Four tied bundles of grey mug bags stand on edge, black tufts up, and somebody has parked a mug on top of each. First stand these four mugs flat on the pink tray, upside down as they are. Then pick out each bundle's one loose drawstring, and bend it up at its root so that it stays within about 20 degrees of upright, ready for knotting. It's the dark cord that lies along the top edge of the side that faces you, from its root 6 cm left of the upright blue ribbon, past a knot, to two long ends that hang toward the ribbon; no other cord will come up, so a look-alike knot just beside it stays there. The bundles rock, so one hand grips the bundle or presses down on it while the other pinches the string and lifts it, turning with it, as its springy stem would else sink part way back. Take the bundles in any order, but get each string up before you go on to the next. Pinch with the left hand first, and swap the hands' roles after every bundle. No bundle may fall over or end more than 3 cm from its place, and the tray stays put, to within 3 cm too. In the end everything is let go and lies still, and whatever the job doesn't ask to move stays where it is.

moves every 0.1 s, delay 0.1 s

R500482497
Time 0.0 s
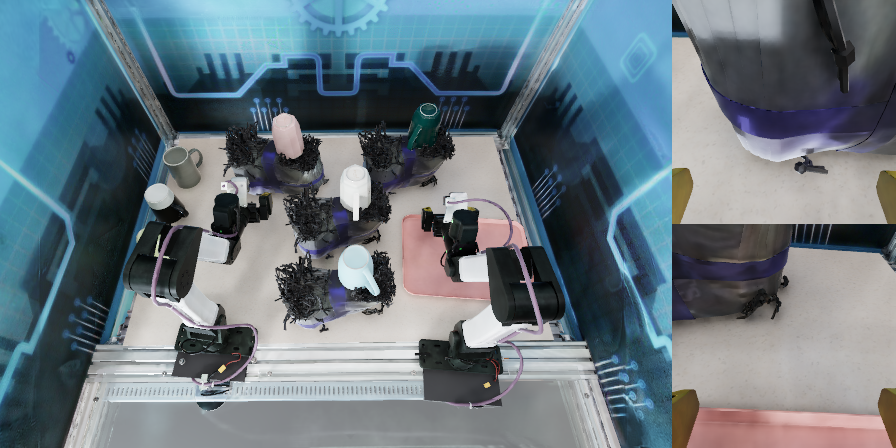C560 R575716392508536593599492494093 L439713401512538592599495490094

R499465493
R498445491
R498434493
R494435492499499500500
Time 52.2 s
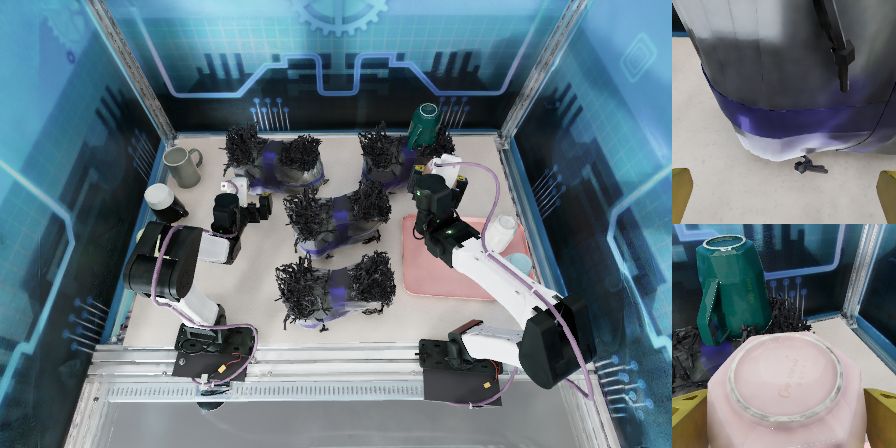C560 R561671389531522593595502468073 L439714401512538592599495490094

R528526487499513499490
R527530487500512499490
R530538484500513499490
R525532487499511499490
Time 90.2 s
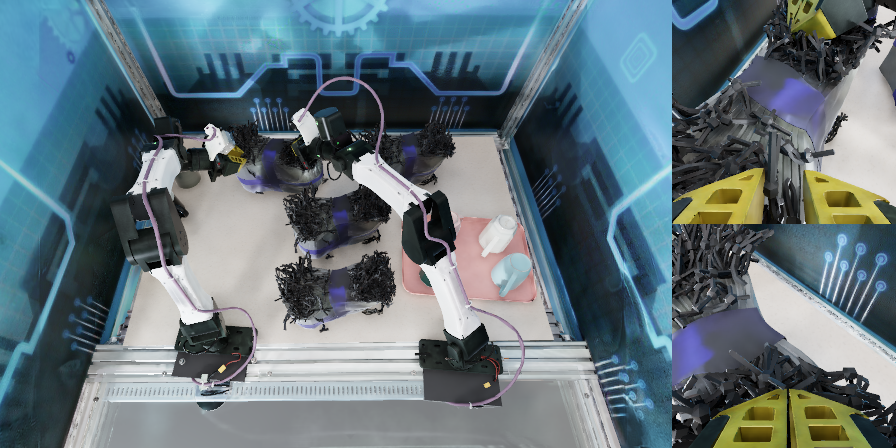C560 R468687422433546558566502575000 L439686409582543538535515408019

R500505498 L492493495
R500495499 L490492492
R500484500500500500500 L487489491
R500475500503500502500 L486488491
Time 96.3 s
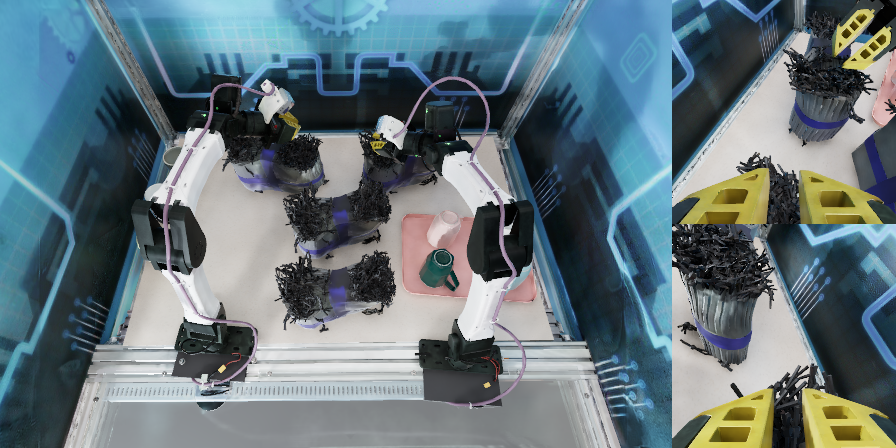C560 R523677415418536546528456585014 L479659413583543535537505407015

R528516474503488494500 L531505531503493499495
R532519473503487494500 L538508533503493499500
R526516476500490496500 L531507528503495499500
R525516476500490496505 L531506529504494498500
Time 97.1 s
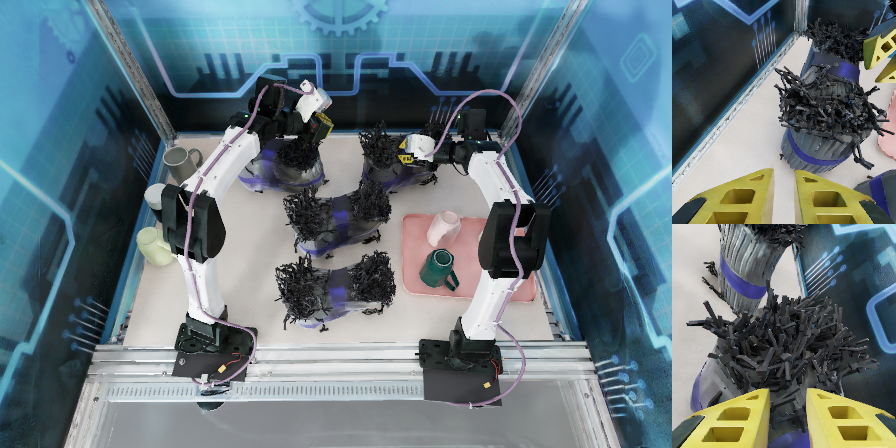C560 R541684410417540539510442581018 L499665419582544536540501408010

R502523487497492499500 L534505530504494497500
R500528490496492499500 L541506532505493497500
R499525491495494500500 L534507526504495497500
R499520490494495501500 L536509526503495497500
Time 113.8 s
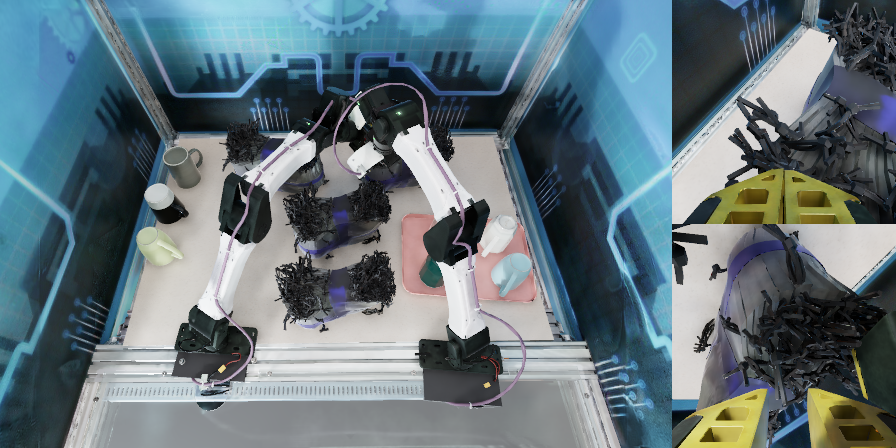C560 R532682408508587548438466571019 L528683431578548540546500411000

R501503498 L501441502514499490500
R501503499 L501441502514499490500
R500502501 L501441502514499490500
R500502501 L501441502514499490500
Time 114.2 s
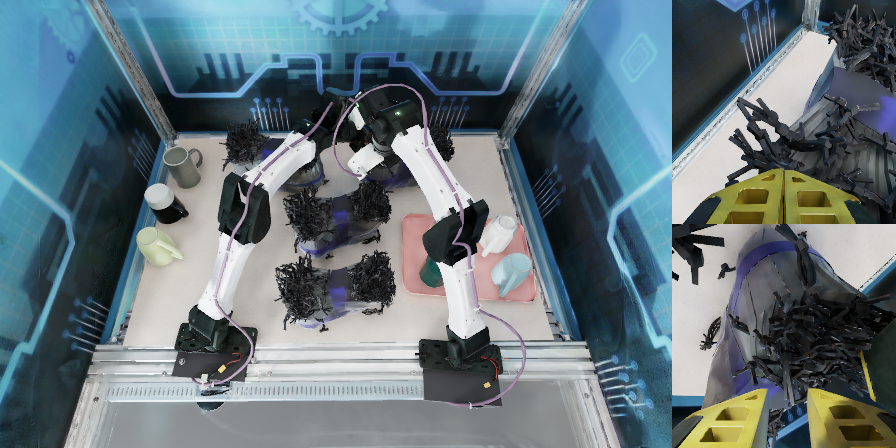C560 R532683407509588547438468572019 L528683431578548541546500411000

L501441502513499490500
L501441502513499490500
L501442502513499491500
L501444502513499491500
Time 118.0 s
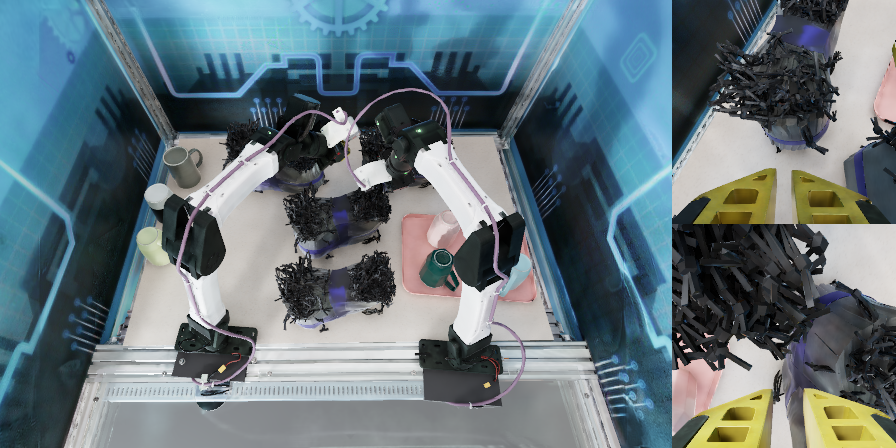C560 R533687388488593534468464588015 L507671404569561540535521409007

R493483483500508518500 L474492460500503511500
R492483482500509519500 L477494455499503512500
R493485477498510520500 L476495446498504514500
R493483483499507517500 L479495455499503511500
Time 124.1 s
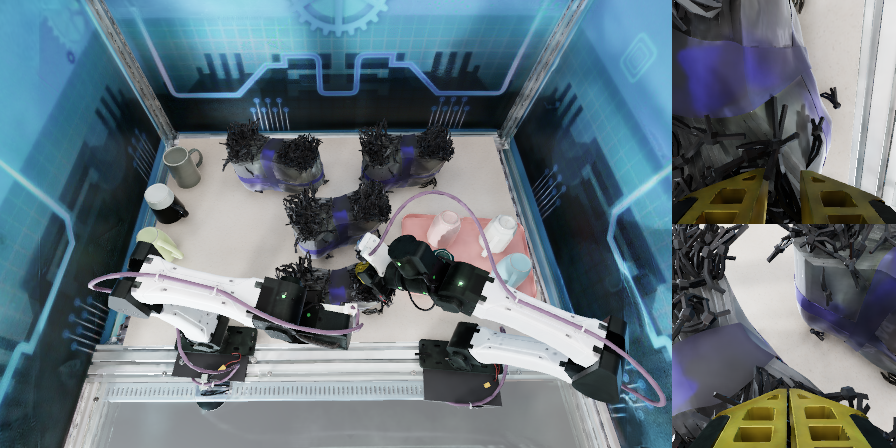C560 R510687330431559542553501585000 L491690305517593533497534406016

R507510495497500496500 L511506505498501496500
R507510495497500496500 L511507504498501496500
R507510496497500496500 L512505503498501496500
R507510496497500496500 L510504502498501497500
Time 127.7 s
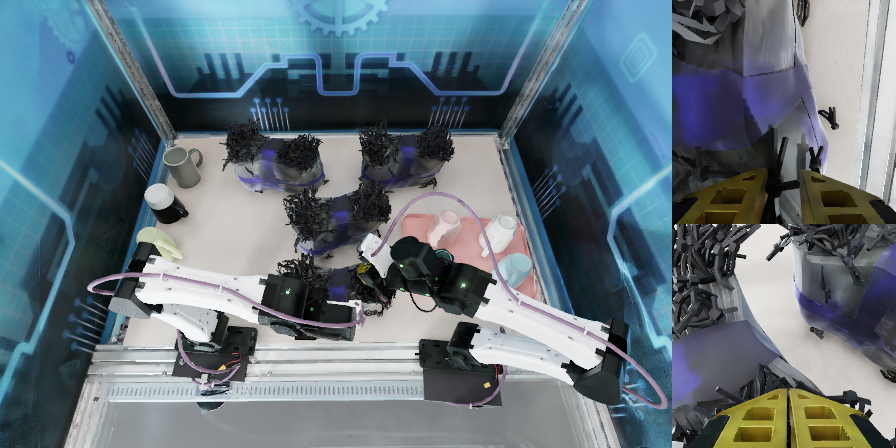C560 R510687329431559542553501585000 L494693307520593531497533405016

R503508498498500496500 L501499502500501499494
R503508497498499496500 L501499501499501499495
R503508498498500496500 L501499500499501499495
R503508498498500496500 L501499500499501499495
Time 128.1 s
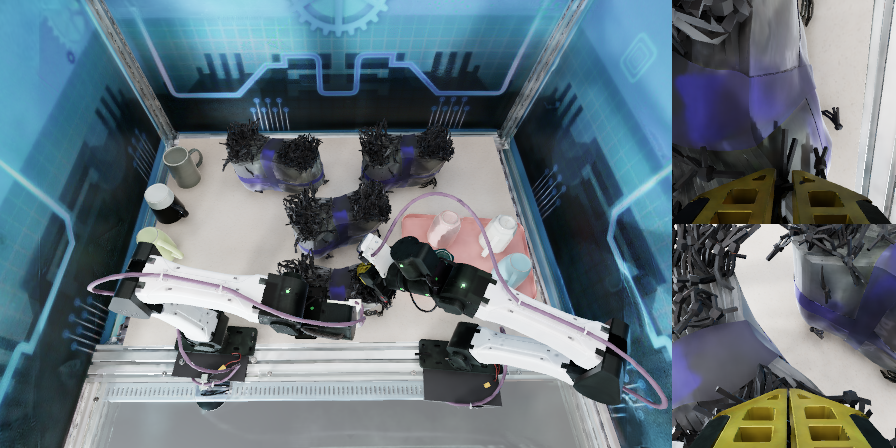C560 R510687329431559542553501585000 L494693308520593532497533406008

R503508498498500496500 L501499500499500499495
R503508498498500497500 L501499500499500499495
R503508498498499497500 L501499499499500499506
R503508498498499497500
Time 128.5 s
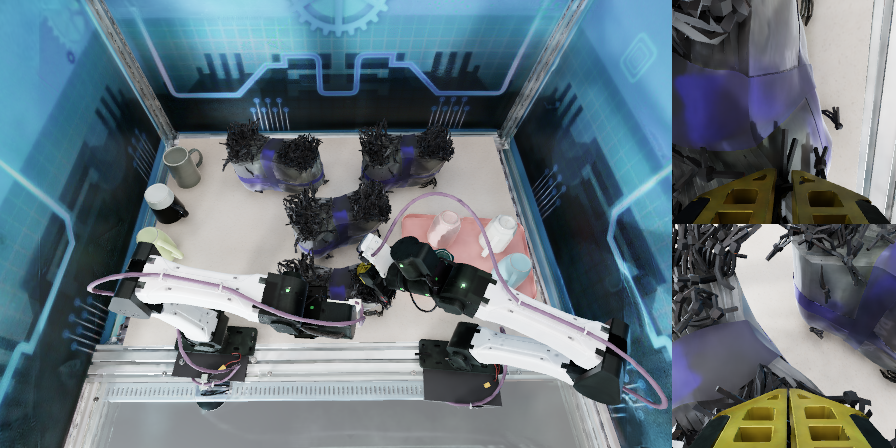C560 R510687329431559542553501585000 L494693308520593532497533406007

R503508497498499496500
R503508497498499496500
R503508497498499496500
R503508497498499497500
R503508497498499497500
R503508497497499496500
R502508497498499496500
R502508497498499496500 L502497500500500495500
R502508497498499496500 L503495501501499491500
R503508498498499497500 L502493501502499486500
R503508498498499497500 L502491500503499481500
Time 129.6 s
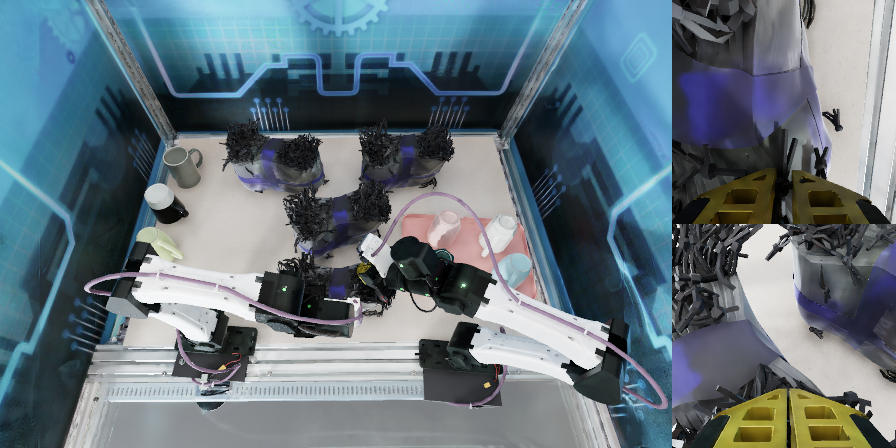C560 R510687329431559542553501585000 L493692309524592532499533406008

R503508497497499496500 L503491500504499479500
R502508497498499496500 L504492499505499478500
R502508497498499496500 L505494498505499478500
R502508497498499497500 L506494498505499478500
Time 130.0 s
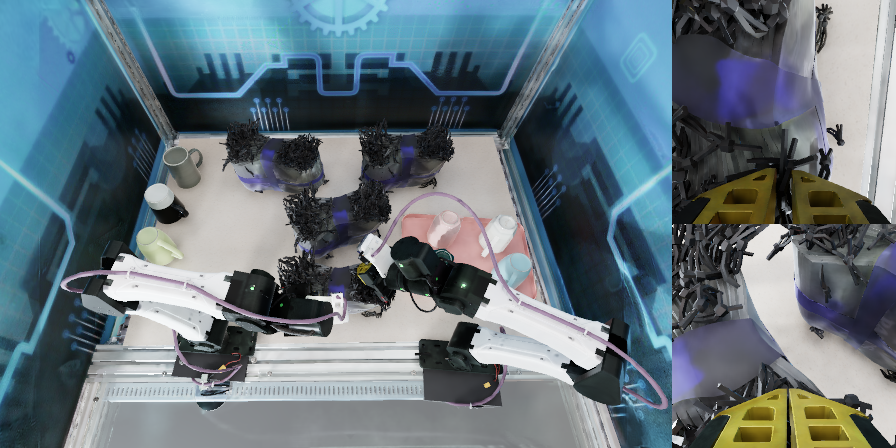C560 R510687329431559542553502585000 L491689309540585534505535407008

R503508498498500496500 L505494498504498478500
R503508499498500496500 L505493499504498477500
R503508499498500496500 L505493499504498477500
R503508499498500496500 L504493499504498477500
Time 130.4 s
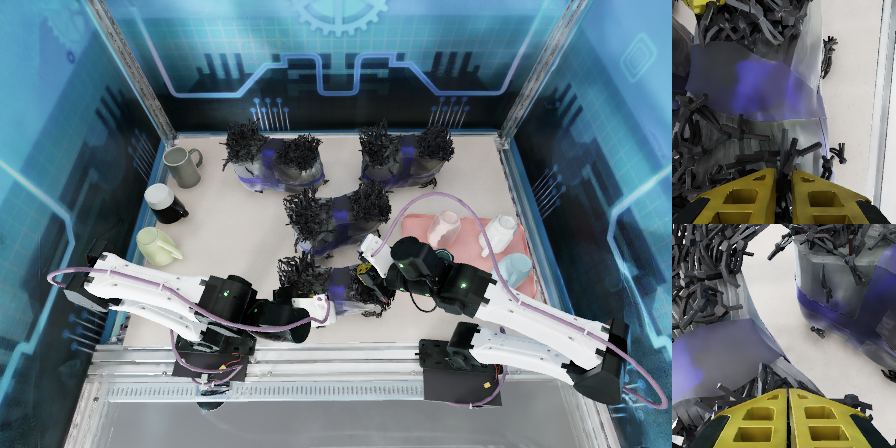C560 R510687329431559542553502585000 L490688309556575537512537408008

R503508498498500497500 L504493498505498477500
R503508498498500496500 L504492498505498476500
R503508499498500496500 L503493498504498477500
R503508499498500496500 L502493498503498477500
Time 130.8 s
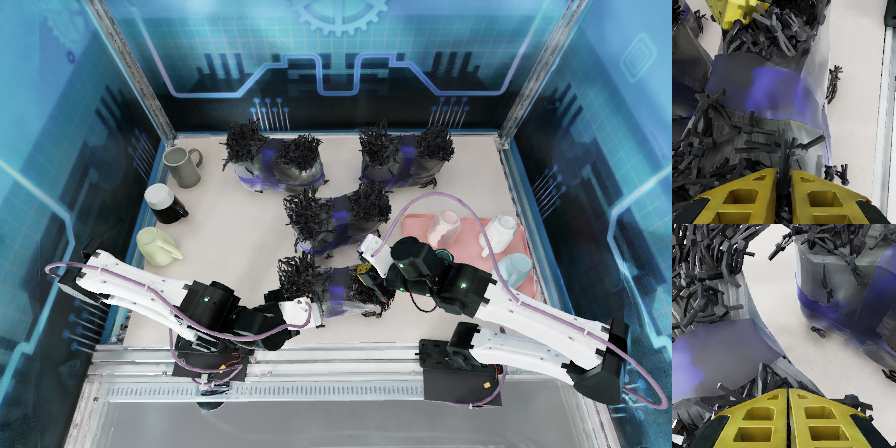C560 R510687329431559542553502585000 L488687308569560540519538410008

R503508499498500496500 L502495497502499481500
R503508499498500496500 L502497496502499485500
R503507499498500496500 L504497496501499490500
R503507499498500496500 L505497496500499493500
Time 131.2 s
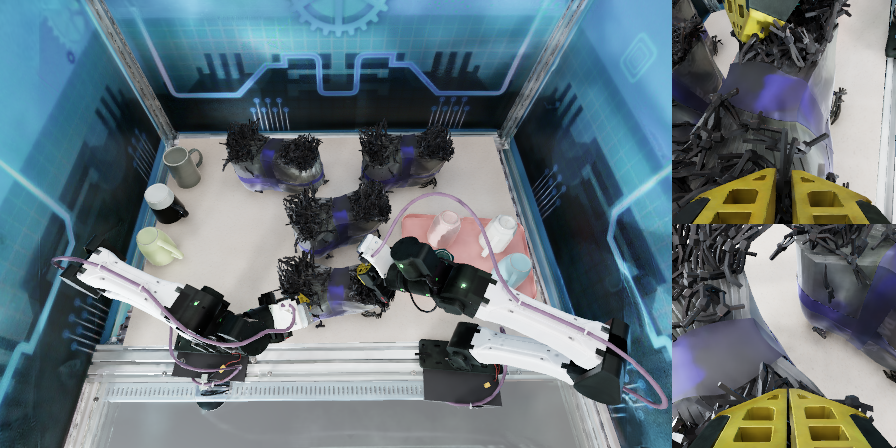C560 R510687329430559541552502585000 L486687308577548542525537411008

R503507499498500496500 L505497496499500495500
R503507499499500496500 L505497496499500495500
R503507499499500497500 L505497496499500495500
R503507499499500497500 L505497496499500495500
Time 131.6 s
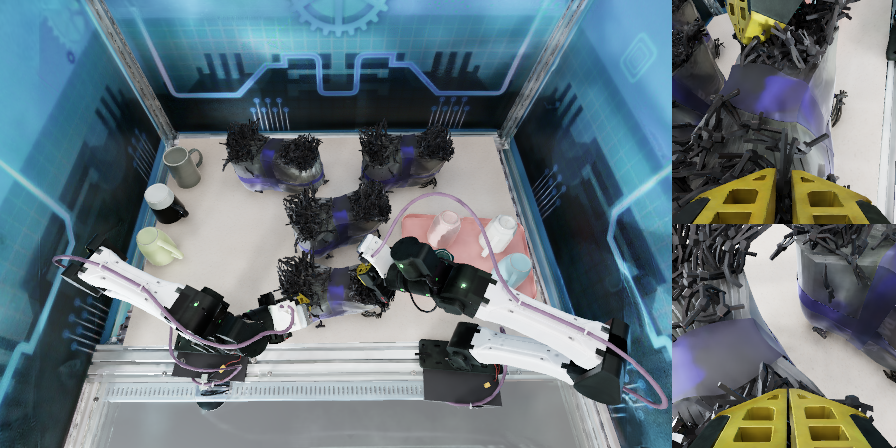C560 R510687329430559541552502585000 L486687308578546542526537411008

R504508499498500496500 L504497497499500496500
R503508499498500496500 L503498498500500497500
R503508499498500496500 L502498499
R503508499498500496500 L501498499
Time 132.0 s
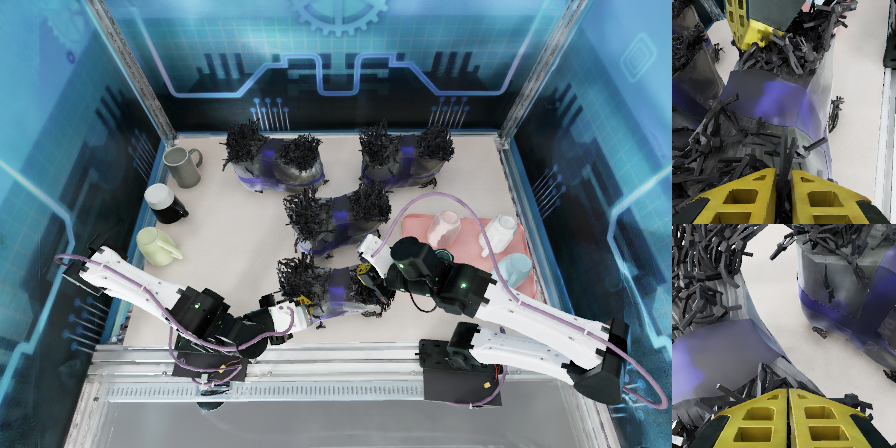C560 R510687329430559541552502585000 L487687308579544542527536411008

R503508499498500496500
R503508499498500496500
R503507499498500496500 L501499500500500500514
R503507499498500496500 L501499500500500499512
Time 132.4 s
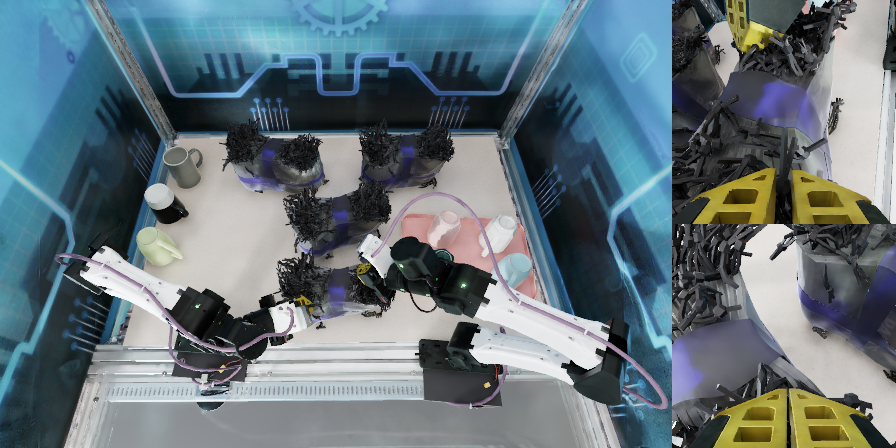C560 R510687329430559541552502585000 L487687307580543542527536411010

R503507499499500496500 L500499500500500500508
R503507499499500496500
R503507499498500496500 L498502502
R504507499498500496500 L498502502
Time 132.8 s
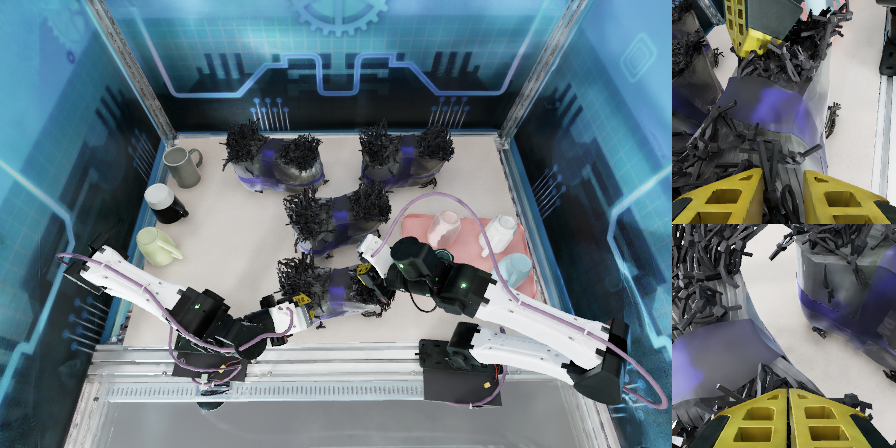C560 R510687329430559541552502585000 L488686307581542541527535410019

R504507499498500496500 L495500500
R503507498498500497500 L491498498
R501497499499500497500 L488496496
R500486499499500497500 L486493497
R500476500501500500500 L485491499500497501500
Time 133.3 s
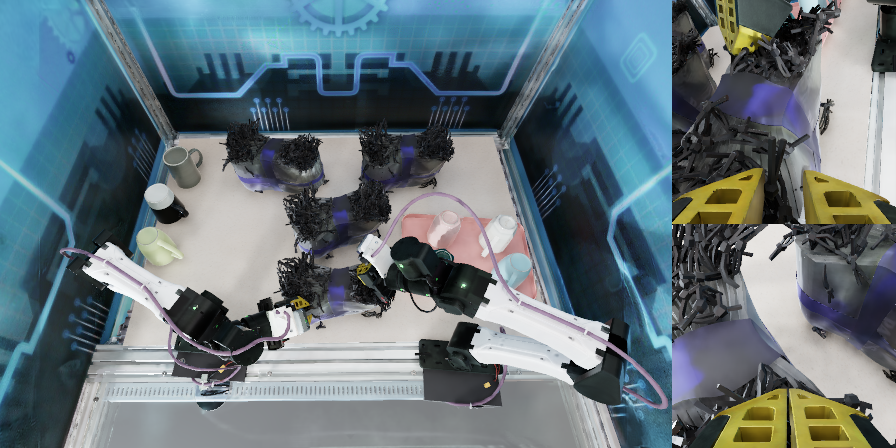C560 R511687329431559541552502585000 L486686305581543539525535410019

R499468502503500505500 L486491502501496500500
R496464503506500509500 L487493504501495500500
R494465504506500510500 L490494506502495501500
R493461504507500512500 L492494507502495500500
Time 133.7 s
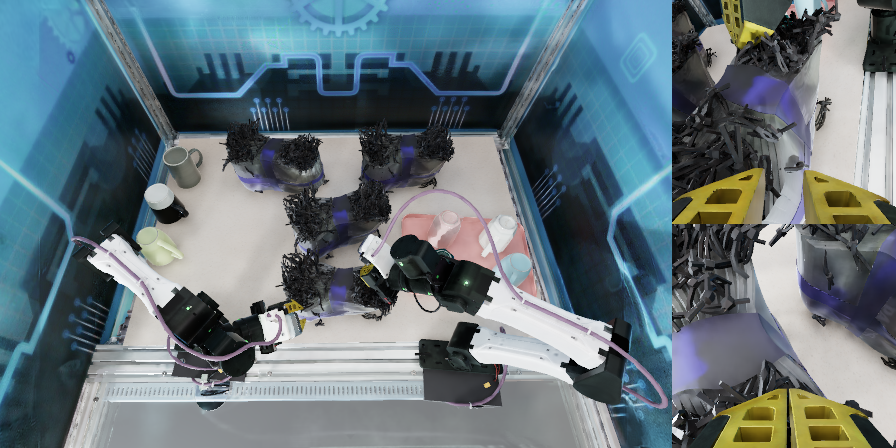C560 R512687328433563540552502585000 L483684302582543538524534409019

R492458506508500513500 L495495508502496500500
R491455506509500513500 L496496507502497501500
R489453506509500514500 L497496506502497501500
R488450507510500516500 L497496505502498501500
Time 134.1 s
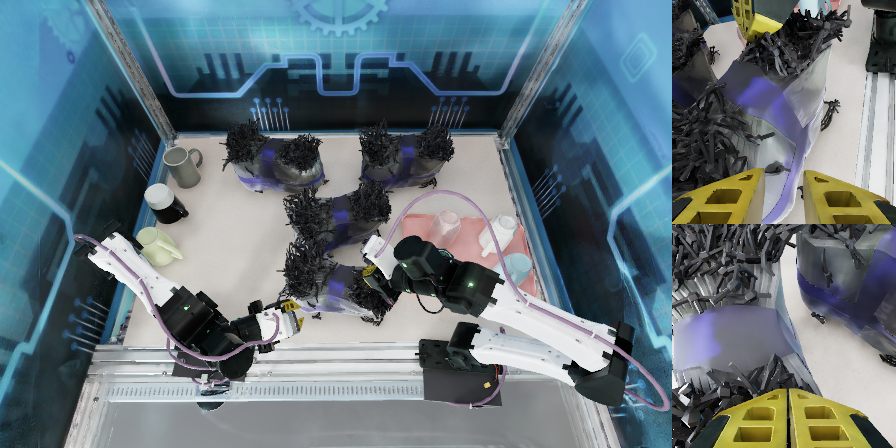C560 R514686327433563540552502585000 L483684303581543539526533409019

R487447508511500517500 L497497504
R487445509511500518500 L498498504
R486447509511500517500 L499499502
R486448509510500516500
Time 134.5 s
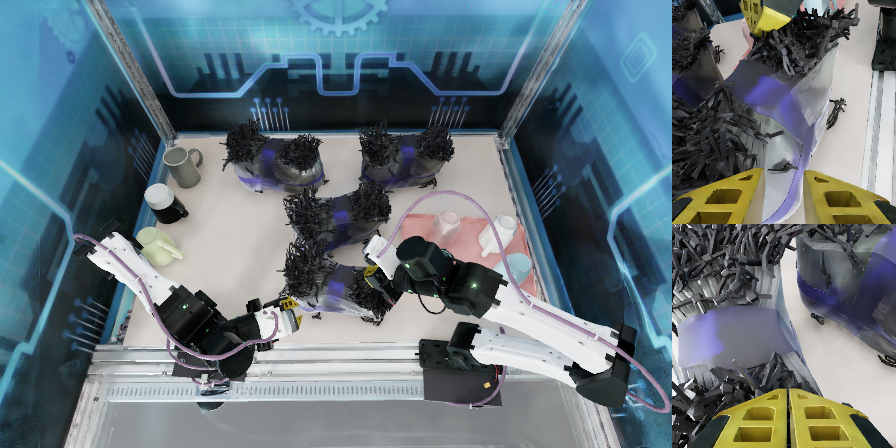C560 R514685327433562540552502585000 L482683304581543541527535410019

R485449509510500516500
R486450509510500516500
R486452509510500515500
R487453509510500515500
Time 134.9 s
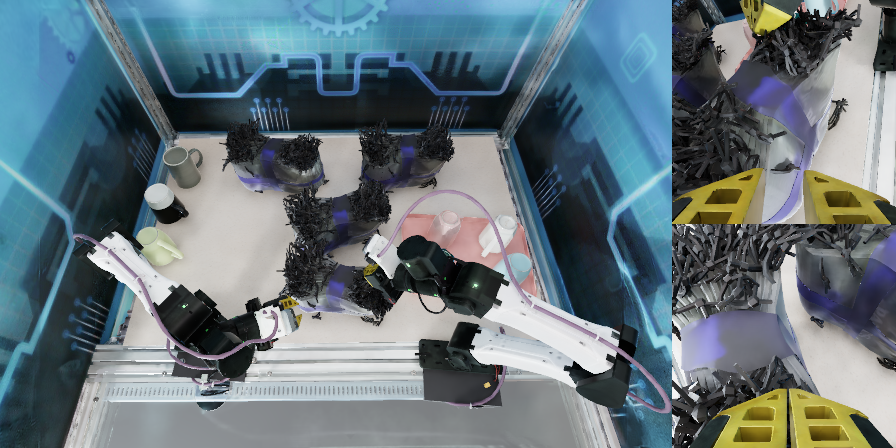C560 R514684327432561540552502585000 L482683304581543541527535410019

R487456508509500515500
R489466507508500512500
R491477506506500509500
R493486505504500506500
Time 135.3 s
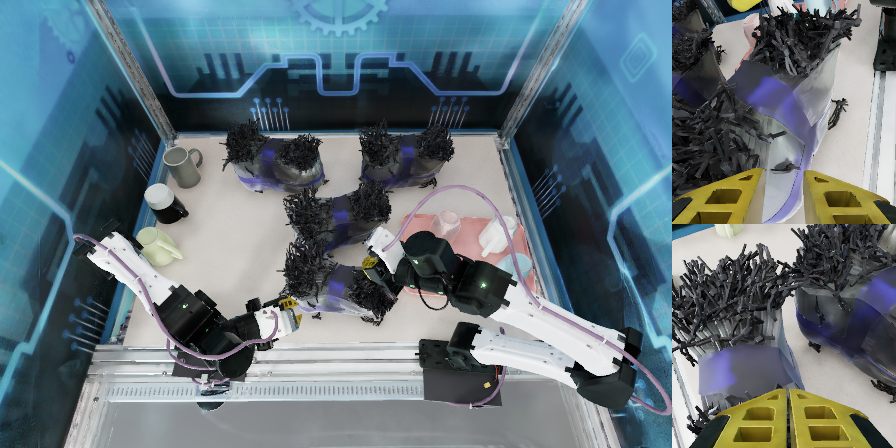C560 R512675328427553543552502585000 L482683304580543541527535410019

R495491504502500504500
R497495502
R498498500
hold
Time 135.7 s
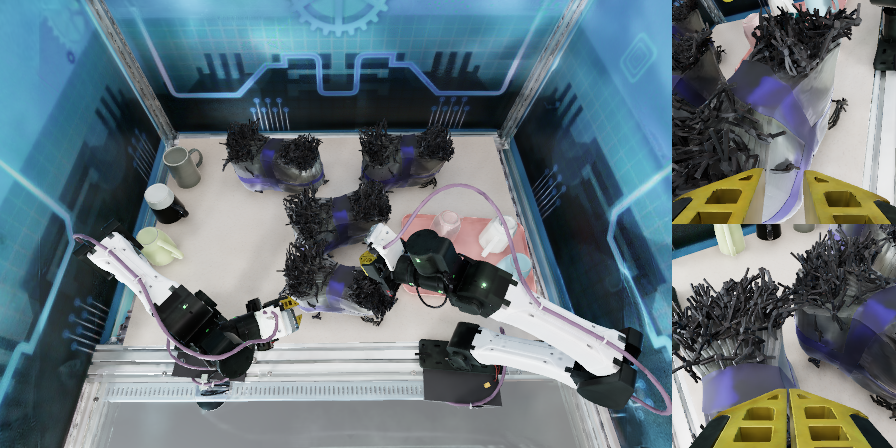C560 R511672329425548545552502585000 L482683304580543541527535410019

hold
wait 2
L495490508495494502500
L489480517490488504500
L487477524485484506500
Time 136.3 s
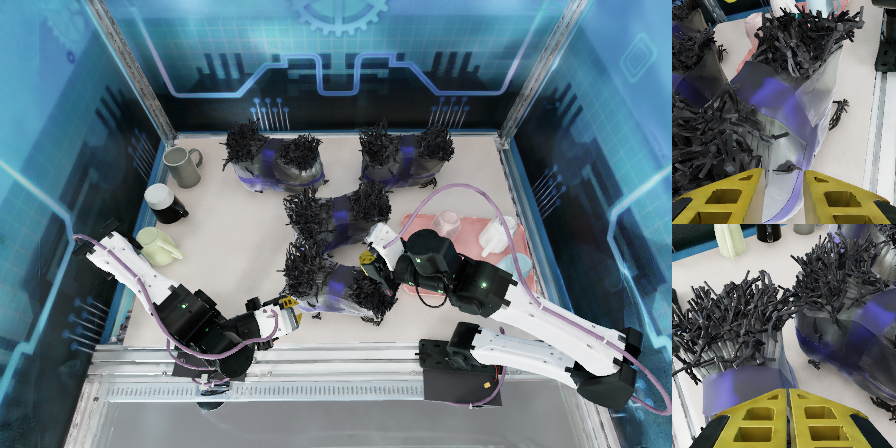C560 R510672329424548545552502585000 L482680305579543543530533410019

L485485527483483509500
L487498527482484513500
L490505523482486514500
L496509521480488514495
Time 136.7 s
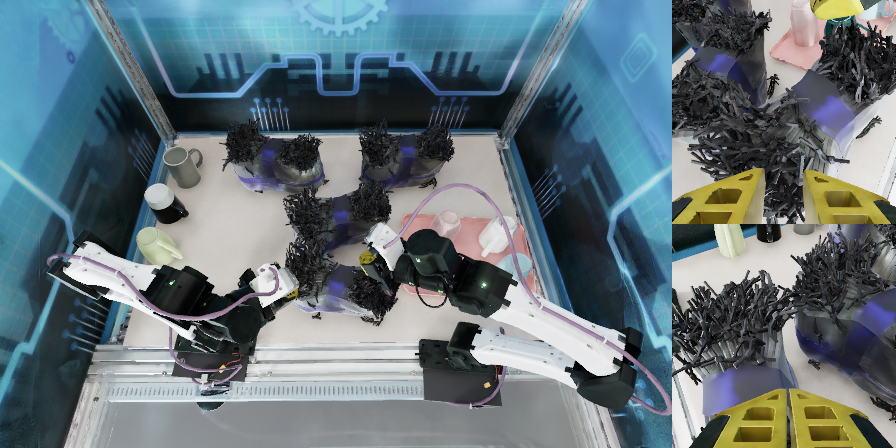C560 R510672329424548545552502585000 L480670317567552553550520416019

L500511518479489512495
L505513518479490511494
L508514516479491510500
L511515516478491509500
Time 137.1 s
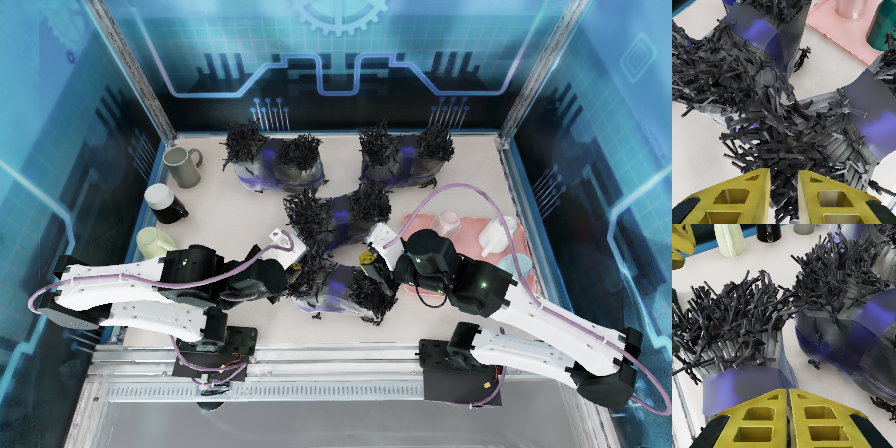C560 R510672329424548545552502585000 L480670328550568555567511426013

L512515516478491508500
L513514517478490507500
L512515517478489507500
L511513517478488505495
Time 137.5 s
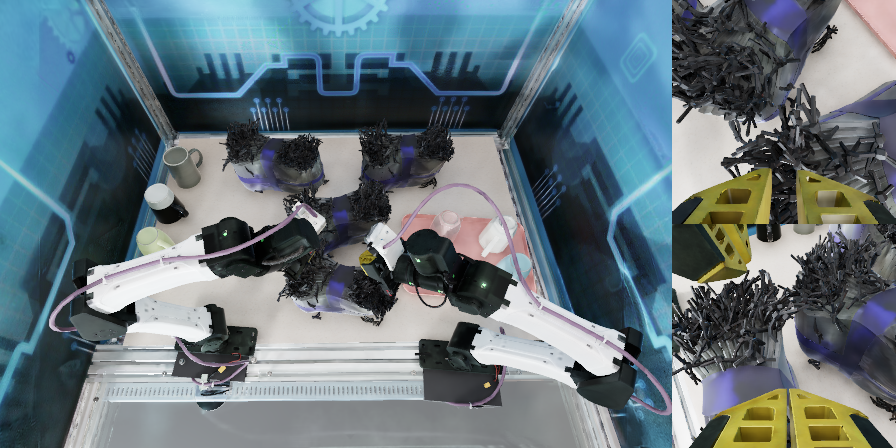C560 R510672329425548545552502585000 L486674339534581548577505437013

L511513517478486505495
L509517515477486506500
L508520513476485506500
L503527506477487506496
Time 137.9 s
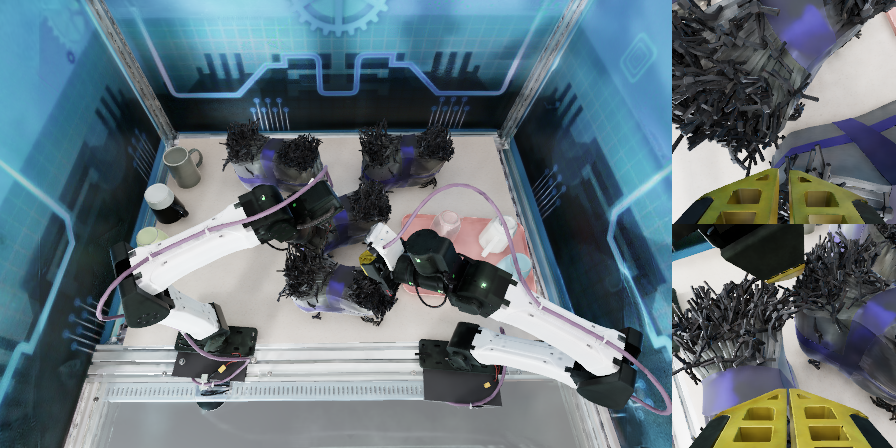C560 R510672329425548545552502585000 L491676350522590538587500451005

L500531499478489506500
L497532491481493505500
L497529489483495504500
L496527487485495503500
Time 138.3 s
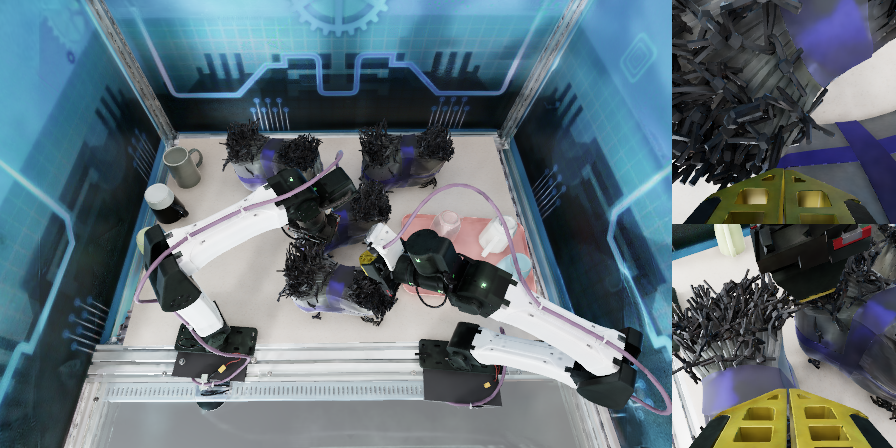C560 R510672329425548545552502585000 L493685354513596525592497462000

L494529486486495503504
L490525482487494503500
L488521480489493503500
L487515479491493502500
